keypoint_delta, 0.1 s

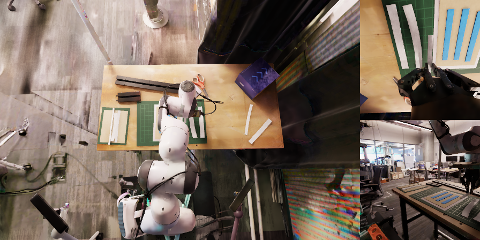R 38 1250 383, -3 100 -1, -100 -2 7, 13. Camera 1308, 0 97 24, 100 0 0

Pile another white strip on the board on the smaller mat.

R458495478494499502519501501
